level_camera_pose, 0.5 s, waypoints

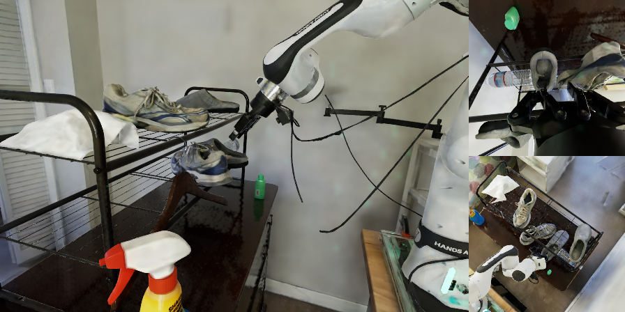R 13 179 857, -59 79 16, -35 -7 -93, 51. Camera 443, 1 28 96, 100 -5 0
R503545464441579516465493407051

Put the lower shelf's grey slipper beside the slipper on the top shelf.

R492562467441579516465493407051
